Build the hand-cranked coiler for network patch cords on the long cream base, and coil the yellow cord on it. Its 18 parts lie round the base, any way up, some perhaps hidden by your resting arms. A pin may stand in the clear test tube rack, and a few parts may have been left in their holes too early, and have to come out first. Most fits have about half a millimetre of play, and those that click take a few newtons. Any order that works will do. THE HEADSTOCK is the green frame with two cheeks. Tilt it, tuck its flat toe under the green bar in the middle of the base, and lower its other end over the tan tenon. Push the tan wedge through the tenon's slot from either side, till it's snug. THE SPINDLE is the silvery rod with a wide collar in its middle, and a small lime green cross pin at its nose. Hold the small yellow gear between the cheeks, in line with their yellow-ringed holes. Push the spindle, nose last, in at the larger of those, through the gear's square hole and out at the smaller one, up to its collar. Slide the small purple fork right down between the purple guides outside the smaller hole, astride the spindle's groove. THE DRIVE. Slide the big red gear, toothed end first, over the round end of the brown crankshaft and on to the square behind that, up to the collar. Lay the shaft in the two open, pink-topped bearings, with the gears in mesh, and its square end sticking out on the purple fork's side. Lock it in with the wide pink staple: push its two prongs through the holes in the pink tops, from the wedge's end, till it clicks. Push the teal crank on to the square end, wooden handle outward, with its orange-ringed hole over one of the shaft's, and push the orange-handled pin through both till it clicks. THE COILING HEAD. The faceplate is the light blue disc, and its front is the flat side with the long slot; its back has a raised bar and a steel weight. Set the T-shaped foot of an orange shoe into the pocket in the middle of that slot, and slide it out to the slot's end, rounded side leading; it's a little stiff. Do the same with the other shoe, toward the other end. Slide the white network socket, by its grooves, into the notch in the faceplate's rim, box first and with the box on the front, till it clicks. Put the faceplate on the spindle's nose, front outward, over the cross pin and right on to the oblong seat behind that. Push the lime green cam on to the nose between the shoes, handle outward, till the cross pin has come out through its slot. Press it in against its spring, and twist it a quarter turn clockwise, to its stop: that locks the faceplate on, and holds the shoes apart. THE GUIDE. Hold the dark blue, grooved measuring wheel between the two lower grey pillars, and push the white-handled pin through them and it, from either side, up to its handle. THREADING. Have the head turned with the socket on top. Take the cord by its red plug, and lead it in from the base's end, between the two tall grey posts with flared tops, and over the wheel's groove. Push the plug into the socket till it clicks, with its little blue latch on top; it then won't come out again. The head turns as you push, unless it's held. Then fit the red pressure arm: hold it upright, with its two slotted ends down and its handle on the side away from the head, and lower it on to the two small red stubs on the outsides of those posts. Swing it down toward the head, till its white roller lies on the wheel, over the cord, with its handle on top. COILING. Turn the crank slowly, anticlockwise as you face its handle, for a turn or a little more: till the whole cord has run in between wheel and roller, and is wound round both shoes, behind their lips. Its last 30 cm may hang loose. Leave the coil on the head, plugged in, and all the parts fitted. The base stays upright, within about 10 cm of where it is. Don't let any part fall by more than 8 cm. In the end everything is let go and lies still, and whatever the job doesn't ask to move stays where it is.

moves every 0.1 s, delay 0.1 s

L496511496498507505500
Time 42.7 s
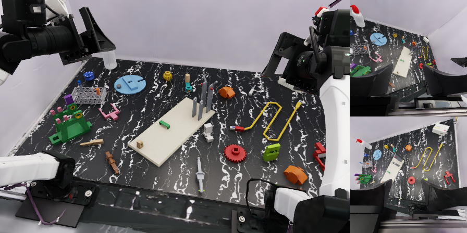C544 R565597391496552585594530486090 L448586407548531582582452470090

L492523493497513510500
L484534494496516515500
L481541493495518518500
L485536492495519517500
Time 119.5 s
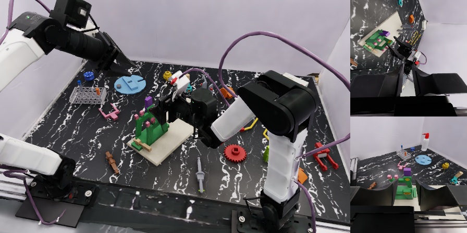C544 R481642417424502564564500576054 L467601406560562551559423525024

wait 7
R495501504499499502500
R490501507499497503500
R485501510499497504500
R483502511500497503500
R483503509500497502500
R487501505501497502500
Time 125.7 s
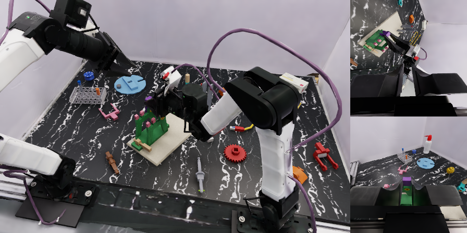C544 R474642423422499562562503578024 L467601406560562551559423525024

R500492500502500502490
hold
R500509501
R500521500495500496490
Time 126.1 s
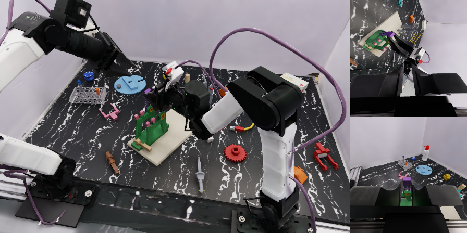C544 R473633423422489562562501578024 L467601406560562551559423525024

R500526500493500494490
R500500500500500500490
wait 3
R501500501497501498490
R502500502495501495490
R506488502490502491490
R511475502487504487490
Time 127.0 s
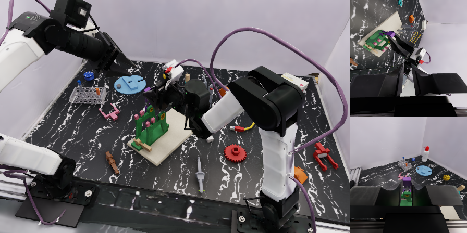C544 R473632423422492562562501578024 L467601406560562551559423525024

R520481497483505483490
R526499492480506479490
R531533488476506475490
R533558488473507472490
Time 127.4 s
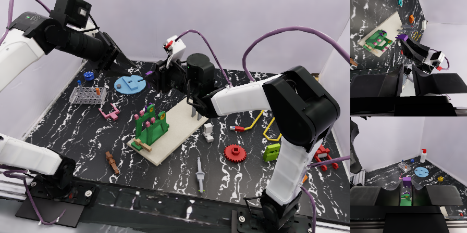C544 R478617422423503564564503577024 L467601406560562551559423525024

R534567487473507472490
R535561486475507473490
R537552482478506475490
R539545479479505475490
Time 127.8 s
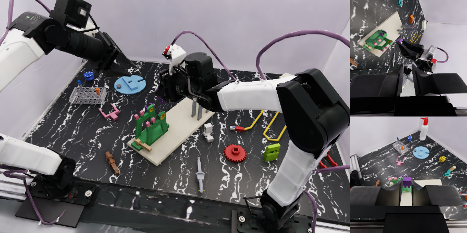C544 R486633419431535563569505572024 L467601406560562551559423525024

R532533482485504481490
R533531479485503481490
R535531475485503481490
R532527477486502483490
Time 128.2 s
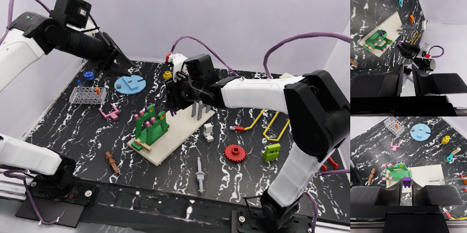C544 R493640414439554559572505569024 L467601406560562551559423525024

R535525474486502482490
R537525471485502481490
R534522473486502482490
R537521469485502482490
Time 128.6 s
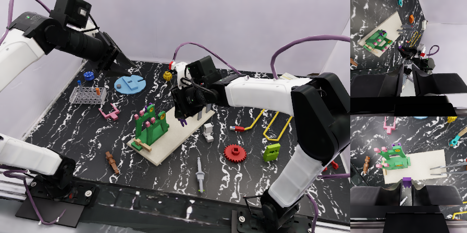C544 R501646407448568553574504568024 L467601406560562551559423525024

R540520466484501481490
R539518467485501482490
R541516463484500482490
R542514460484500481490
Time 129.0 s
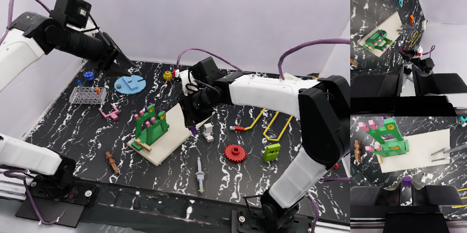C544 R509649400458579545575503566024 L467601406560562551559423525024

R539513462484500482490
R541512459484500482490
R543513458483500482490
R539512462485499483490
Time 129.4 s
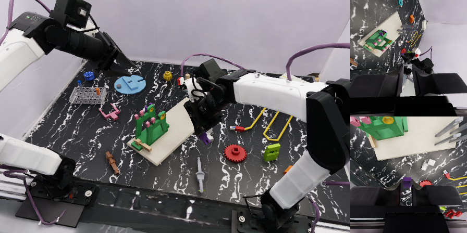C544 R518651392468588535576502565024 L467601406560562551559423525024

R540518461485499483490
R541526460484499482490
R536526465486499484490
R535536465486499485490
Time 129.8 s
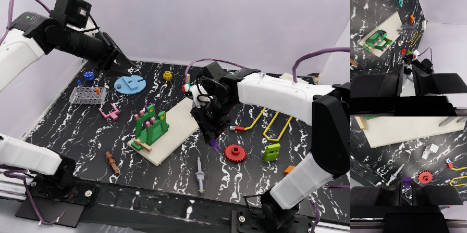C544 R524652386475592529576500565024 L467601406560562551559423525024

R531539468487499486490
R529541470488499487490
R524535476490499489490
R521530480492498491490
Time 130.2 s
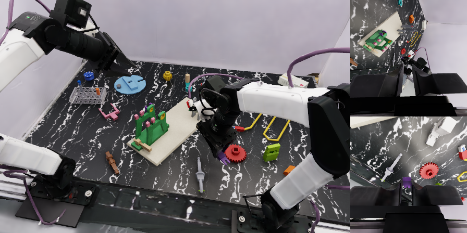C544 R530661380483596521576500565024 L467601406560562551559423525024

R520526481492498491490
R520525480491498491490
R520523480491499491490
R519522480491499491490
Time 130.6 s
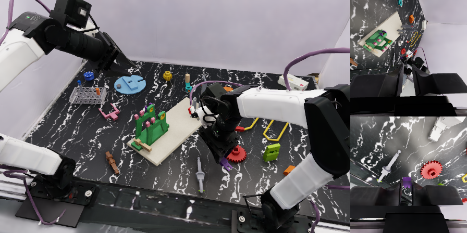C544 R531665378485597519576499565024 L467601406560562551559423525024

R519522479490499491490
R519521478490498491490
R520521478490498491490
R519519479491498491490
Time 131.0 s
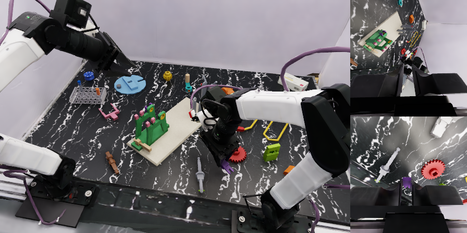C544 R533667376486598517576500565024 L467601406560562551559423525024

R518516481491499492490
R516514482492499492490
R516514483492499492490
R516513482492498492490
R516514482492498492490
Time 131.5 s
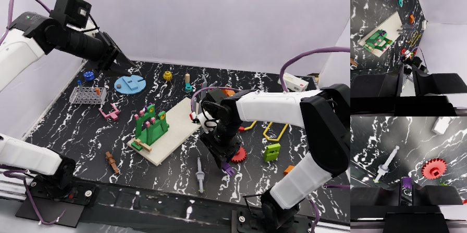C544 R533668376487598516576499565024 L467601406560562551559423525024

R514512483493498493490
R511507487494499495490
R506502492497499497490
R503500496
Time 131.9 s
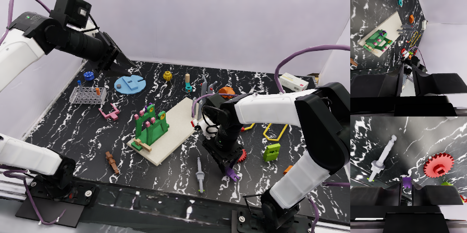C544 R537671372492599511575499566024 L467601406560562551559423525024

R501500498
hold
hold
hold
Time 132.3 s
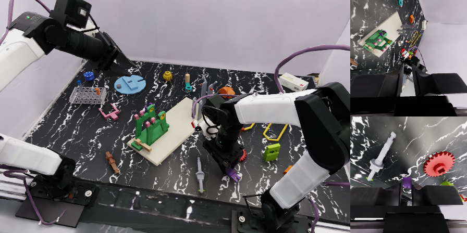C544 R537671372493599511575498566024 L467601406560562551559423525024

hold
R500504500497501496490
R500508500495502492490
R500509500494502490490
R496505504497501493490
R491500509501501498490
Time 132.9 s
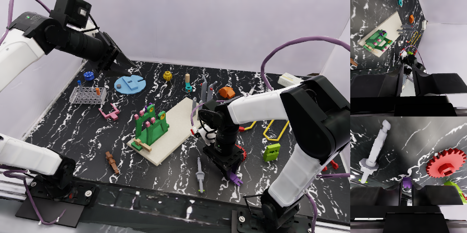C544 R539676370503600502575497566024 L467601406560562551559423525024

R490498510503502500490
R491500509503502501490
R491501508503502501490
R491500509503501502490
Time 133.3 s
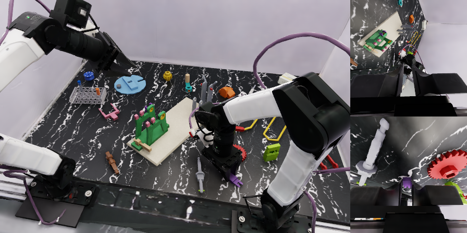C544 R539677369505600501575496566024 L467601406560562551559423525024

R491500509503501502490
R492499508503501502490
R492499508503501502490
R492499508503501502490
R492499508503501502490
R492499508503501501490
R493499507503501502490
R493499507503501502490
R495500506502501502490
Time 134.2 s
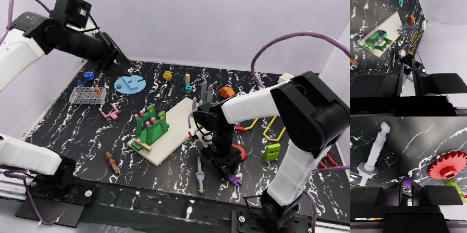C544 R539677370505600501575495566024 L467601406560562551559423525024

R495500506502501502490
R496500504
hold
hold
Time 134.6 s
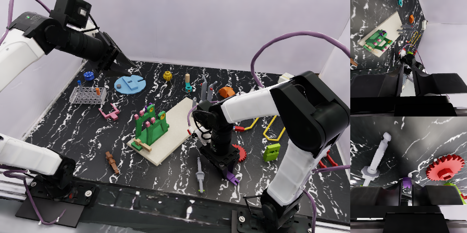C544 R537677372504600504576495565024 L467601406560562551559423525024

hold
R500500499500500500522
R499500500500500500522
R499500500500500500521
R502499497
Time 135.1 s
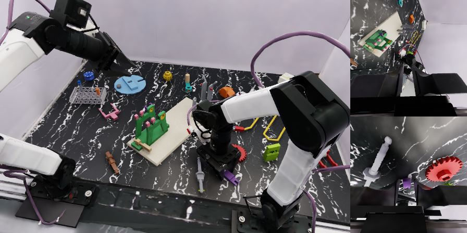C544 R536677373502600505576495565045 L467601406560562551559423525024

R503499496
R503499496
R503499496
R503499496
R502499497
R502499497
R502499497
R502499497
R502499498
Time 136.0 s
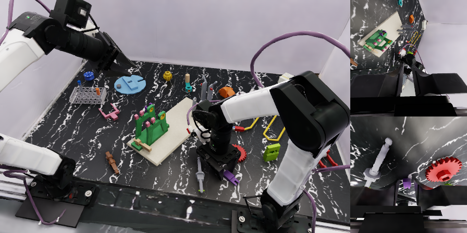C544 R536677372503600505576495565045 L467601406560562551559423525024

R501500498
hold
hold
hold
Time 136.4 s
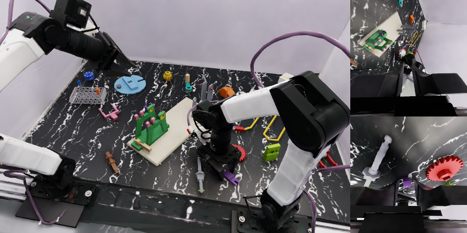C544 R537677372503600504576495565045 L467601406560562551559423525024

R502490496498500499500 L503504514506501503540
R504481492497500498500 L506509529512502506540
R505477491496500498500 L507511536515502507535
R503476494499500499500 L508518541516502509508
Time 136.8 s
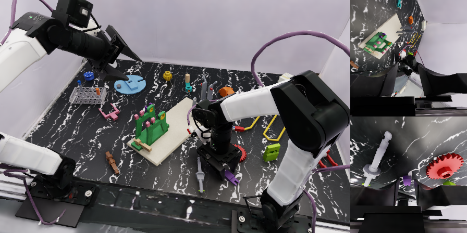C544 R537675371505600502576495565045 L468603409559561552561423521063

R502477497 L507520543517502510505
R500478499501500501500 L507521546518502510500
R499481500 L506517540515502509500
R499487501502501502500 L505517540515502509500
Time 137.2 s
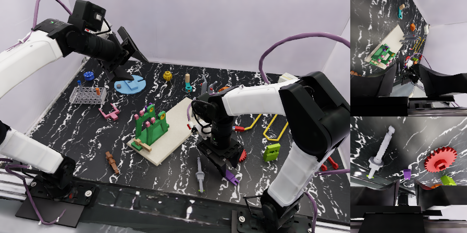C544 R537669371505600501576495565045 L470610420555561557568428511069

R499492501 L505517540516502510500
R498496503503501502500 L506522543517502511500
R498497503503500502500 L504519535513502509500
R498497503503500502500 L505518536514502509500
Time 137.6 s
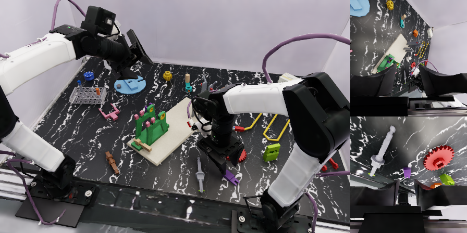C544 R537667371505600502576495565045 L472619431551560562576435501069

R498497503503500502500 L506517537515503509500
R498497503503500502500 L508521541516503511500
R498497503503500502500 L506518532512502509500
R497497503503500502500 L505518533513501509500
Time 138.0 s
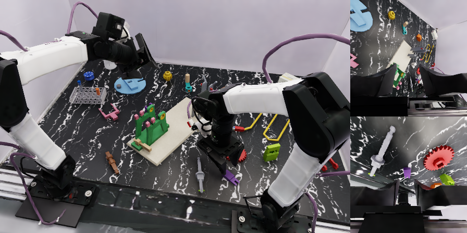C544 R537667371505600502576495565045 L474625439549558566580441493069

R498497503502500502500 L505516534514502509500
R498499502 L507520540516502511500
R499500502 L505518532512502509500
R499500502 L505519532512502509500
